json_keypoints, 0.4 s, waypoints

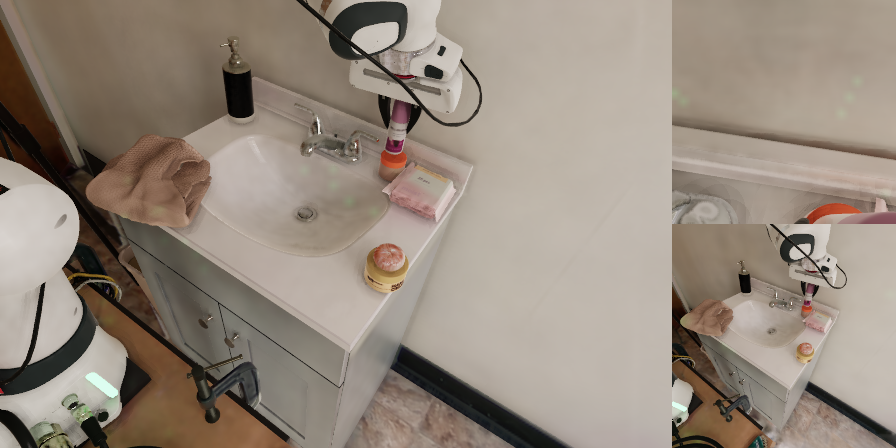R 655 -159 123, 36 6 -93, 14 -99 -1, 37. Camera -34 -413 540, 62 34 -70, 54 -84 7
{"arm": {"points": [612.5, -166.5, 235.2, 651.3, -131.2, 123.6, 659.3, -187.5, 123.1]}}

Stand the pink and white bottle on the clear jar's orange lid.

{"arm": {"points": [614.0, -169.8, 226.6, 655.0, -138.8, 115.1, 662.1, -190.0, 115.5]}}
